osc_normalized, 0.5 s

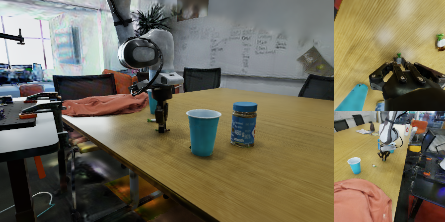R 544 -83 15, 0 0 -100, 65 76 0, 24. Camera 158 -759 267, 50 83 -23, 86 -51 0

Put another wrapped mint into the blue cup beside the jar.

[-0.004, -0.004, 0.022, -0.001, -0.001, 0.002, 1.00]
